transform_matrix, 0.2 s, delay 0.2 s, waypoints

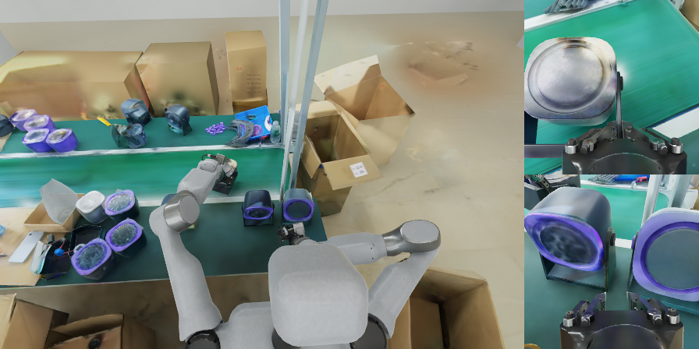R 475 -65 109, 73 20 -65, 27 -96 0, 30. L 756 193 118, 47 -19 -86, -38 -92 0, 7. Camera -80 59 1137, 65 -3 -76, -5 -100 0
right matrix: 0.628 0.272 0.729 0.475 0.181 -0.962 0.203 -0.065 0.757 0.004 -0.654 0.109; gripper: 0.030
left matrix: 0.795 -0.385 0.469 0.756 -0.332 -0.923 -0.194 0.193 0.508 -0.002 -0.862 0.118; gripper: 0.007

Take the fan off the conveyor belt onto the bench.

right matrix: 0.629 0.272 0.729 0.474 0.181 -0.962 0.203 -0.064 0.756 0.005 -0.654 0.110
left matrix: 0.691 -0.544 0.476 0.715 -0.461 -0.839 -0.290 0.215 0.557 -0.019 -0.830 0.141; gripper: 0.000
